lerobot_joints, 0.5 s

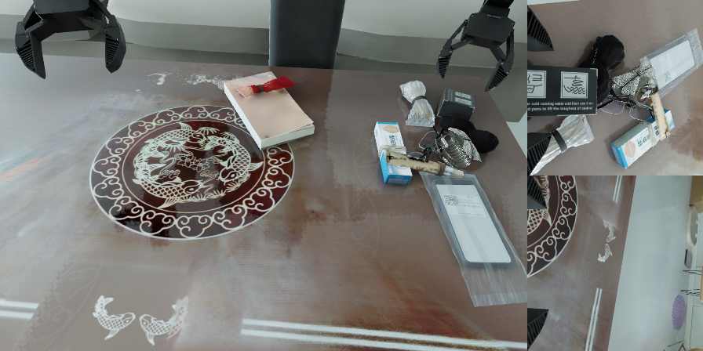R joints 9 -10 -17 -115 9 44 41, 472 -337 191, 78 23 -58, 28 -96 0, 94. L joints -26 81 -107 -106 58 -26 26, 223 336 65, 62 -24 -75, -36 -93 0, 83. Camera 893 -14 493, -66 -7 -75, -11 99 1
{"right_j1.pos": 9.3, "right_j2.pos": -9.7, "right_j3.pos": -16.9, "right_j4.pos": -115.1, "right_j5.pos": 9.1, "right_j6.pos": 44.3, "right_j7.pos": 40.7, "right_grip.pos": 100, "left_j1.pos": -25.9, "left_j2.pos": 81.1, "left_j3.pos": -106.5, "left_j4.pos": -106.4, "left_j5.pos": 58.2, "left_j6.pos": -25.9, "left_j7.pos": 25.6, "left_grip.pos": 88}

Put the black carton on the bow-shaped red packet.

{"right_j1.pos": 9.3, "right_j2.pos": -9.7, "right_j3.pos": -16.9, "right_j4.pos": -115.1, "right_j5.pos": 9.1, "right_j6.pos": 44.3, "right_j7.pos": 40.7, "right_grip.pos": 100, "left_j1.pos": -26.0, "left_j2.pos": 77.8, "left_j3.pos": -106.1, "left_j4.pos": -102.6, "left_j5.pos": 59.4, "left_j6.pos": -26.3, "left_j7.pos": 25.0, "left_grip.pos": 87}
